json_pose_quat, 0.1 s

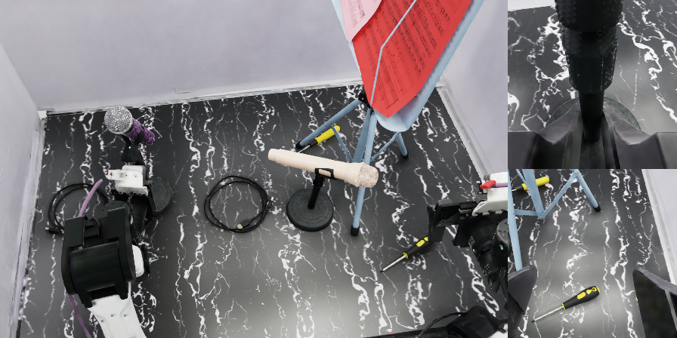R 207 -297 240, 97 -8 -22, -6 -99 9, 90. L 453 302 66, 98 -21 -7, -21 -98 0, 17. Camera -176 141 991, 56 -8 -82, -14 -99 1
{"right": {"position": [0.207, -0.297, 0.240], "rotation": [0.056, 0.781, 0.006, 0.622], "gripper": 0.090}, "left": {"position": [0.453, 0.302, 0.066], "rotation": [0.071, 0.728, -0.078, 0.678], "gripper": 0.017}}

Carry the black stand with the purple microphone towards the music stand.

{"right": {"position": [0.207, -0.297, 0.241]}, "left": {"position": [0.446, 0.296, 0.155], "rotation": [0.061, 0.697, -0.079, 0.711], "gripper": 0.000}}
